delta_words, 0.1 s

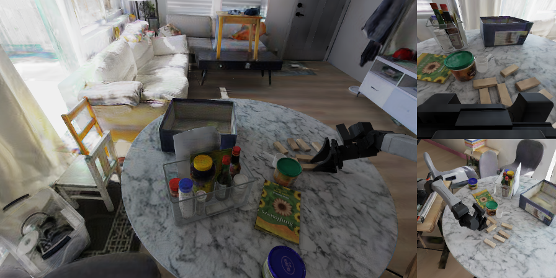R 451 567 564, -87 46 19, 21 0 98, 46. Camera 587, 3 62 78, 100 -5 0

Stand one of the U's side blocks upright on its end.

R right 1 down 3 near 1 tipaway 0 open 1
